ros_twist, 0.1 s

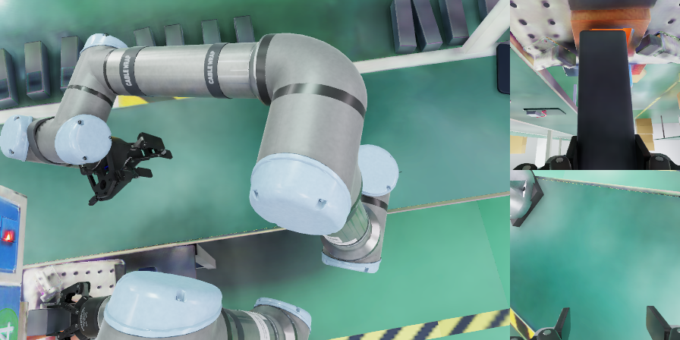R 424 -89 152, -47 -34 -81, 45 70 -56, 71. L 455 298 143, 76 46 -47, -52 85 -1, 50. Camera 107 63 1045, 12 -25 -96, -90 -44 0

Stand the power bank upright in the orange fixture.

right_twist: {linear: {x: 0.000, y: 0.000, z: 0.000}, angular: {x: 0.00, y: 0.00, z: 0.00}}
right_gripper: {position: 0.070}
left_twist: {linear: {x: 0.000, y: 0.000, z: 0.000}, angular: {x: 0.00, y: 0.00, z: 0.00}}
left_gripper: {position: 0.010}
